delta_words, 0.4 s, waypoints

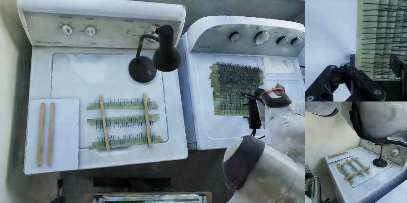R 677 854 206, -1 98 21, -2 -21 98, 61. Camera 875, 20 95 26, 98 -21 0

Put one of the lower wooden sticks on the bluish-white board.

R left 23 up 58 near 6 tipnear 1 ccw 4 close 2
